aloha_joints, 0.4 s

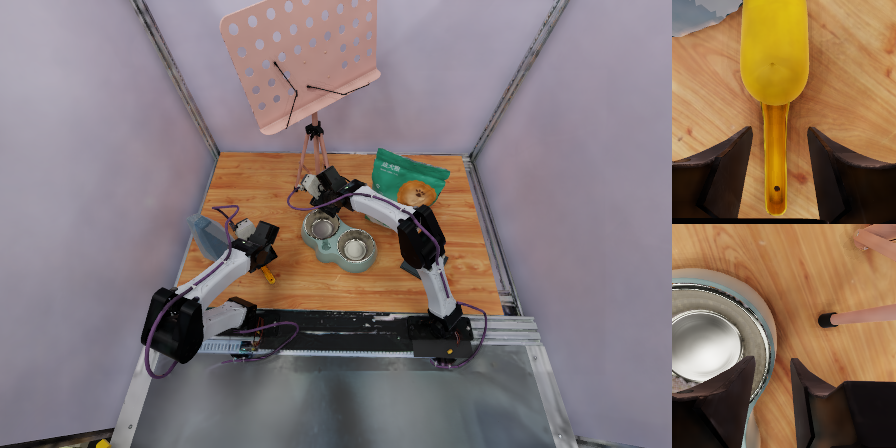R joints 43 125 104 -32 0 -24, 407 55 84, 44 41 -80, 86 -44 25, 31. L joints -20 63 32 -38 -29 -52, 211 290 44, 46 35 -82, 60 -80 -1, 49. Camera -177 9 941, 51 2 -86, 2 -100 -1
[-0.353, 1.100, 0.553, -0.666, -0.508, -0.903, 0.58, 0.758, 2.188, 1.822, -0.565, 0.007, -0.424, 0.36]

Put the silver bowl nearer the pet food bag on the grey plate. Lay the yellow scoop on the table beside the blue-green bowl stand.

[-0.333, 1.138, 0.478, -0.545, -0.492, -0.881, 0.57, 0.765, 2.199, 1.764, -0.500, 0.013, -0.420, 0.35]
